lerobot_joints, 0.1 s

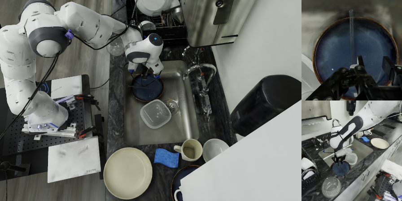R joints 12 27 0 -115 13 132 19, 544 149 -16, -19 13 -97, 30 95 7, 36. Camera 464 -521 974, 8 44 -89, 98 -20 -1
{"j1.pos": 12.4, "j2.pos": 26.7, "j3.pos": -0.4, "j4.pos": -114.9, "j5.pos": 12.7, "j6.pos": 132.3, "j7.pos": 18.8, "grip.pos": 41}

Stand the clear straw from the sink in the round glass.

{"j1.pos": 12.2, "j2.pos": 31.2, "j3.pos": -1.6, "j4.pos": -109.8, "j5.pos": 10.2, "j6.pos": 128.8, "j7.pos": 18.3, "grip.pos": 41}
